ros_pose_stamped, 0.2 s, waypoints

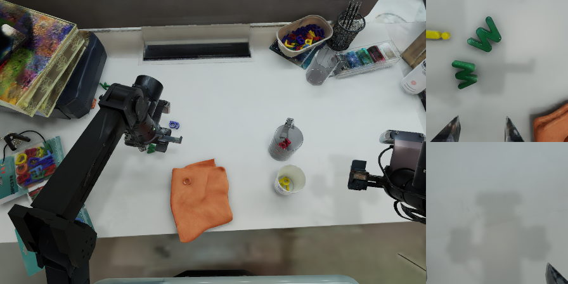R 298 -360 168, 49 -9 -87, -19 -98 0, 88. L 428 151 71, 3 -1 -100, -26 -97 0, 35. Camera 158 11 755, 37 -3 -93, -6 -100 0
right_pose: {position: {x: 0.2979, y: -0.3595, z: 0.1676}, orientation: {x: 0.962, y: -0.094, z: 0.256, w: 0.024}}
right_gripper: {position: 0.0875}
left_pose: {position: {x: 0.4282, y: 0.1513, z: 0.0714}, orientation: {x: 0.991, y: -0.131, z: 0.014, w: 0.004}}
left_gripper: {position: 0.0346}

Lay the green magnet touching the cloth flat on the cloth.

right_pose: {position: {x: 0.2978, y: -0.3596, z: 0.1676}, orientation: {x: 0.962, y: -0.094, z: 0.256, w: 0.024}}
right_gripper: {position: 0.0873}
left_pose: {position: {x: 0.4333, y: 0.1591, z: 0.0684}, orientation: {x: 0.993, y: -0.118, z: 0.001, w: 0.002}}
left_gripper: {position: 0.0354}
